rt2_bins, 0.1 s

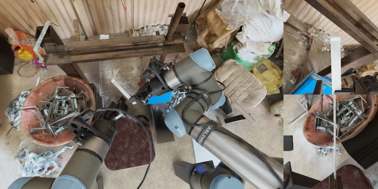R 409 -1 726, -8 75 -66, 79 -36 -50, 2. L 385 58 784, 79 -36 -50, 8 -75 66, 46. Camera 228 23 1286, 33 -11 -94, -16 -99 6

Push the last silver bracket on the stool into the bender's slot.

0 128 128 128 128 128 128 254 139 122 119 128 128 129 121
